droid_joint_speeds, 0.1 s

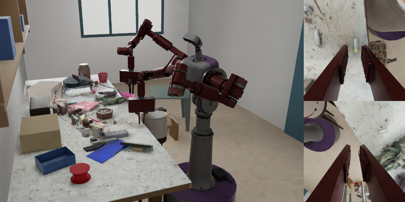R joints 49 59 -29 -98 121 80 0, 407 -281 120, 1 0 -100, 82 -57 1, 13. L joints -38 84 22 -93 -116 71 24, 444 61 32, 0 0 -100, -98 20 0, 19. Camera 962 1676 790, -32 -88 -34, -94 34 0

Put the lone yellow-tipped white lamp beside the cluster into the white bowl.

[0.00, 0.00, 0.00, 0.00, 0.00, 0.00, 0.00, 0.86, 0.04, 0.01, 0.03, -0.01, 0.04, -0.04, -0.01, 0.82]
